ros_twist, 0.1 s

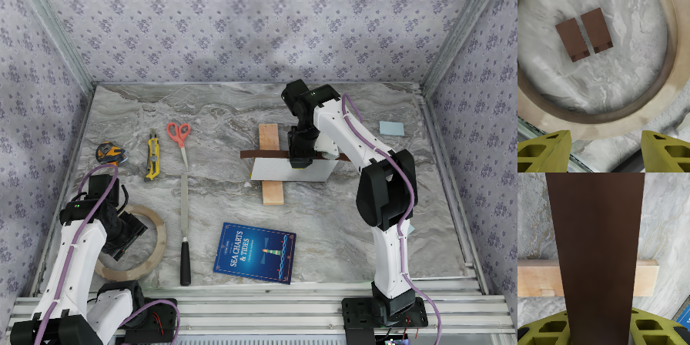R 376 -99 126, 1 12 -99, -100 -4 -2, 22. L 158 318 96, 14 0 -99, 77 -63 11, 44. Camera -144 3 971, 49 0 -87, 0 -100 0

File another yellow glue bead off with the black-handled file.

right_twist: {linear: {x: 0.000, y: 0.000, z: 0.000}, angular: {x: 0.00, y: 0.00, z: 0.00}}
right_gripper: {position: 0.000}
left_twist: {linear: {x: -0.023, y: -0.076, z: 0.003}, angular: {x: 0.31, y: -0.34, z: -0.40}}
left_gripper: {position: 0.044}
